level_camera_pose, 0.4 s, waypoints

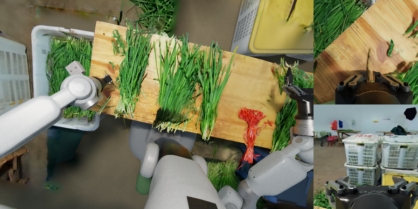R 527 517 44, 0 26 97, 100 -2 0, 101. L -246 695 -8, -3 100 9, 83 -2 56, 16. Camera 723, -1 98 -18, 100 1 0
R632629261500526597600498500101 L439674248497600509583498556016

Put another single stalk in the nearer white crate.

L438678248497600508583498556017
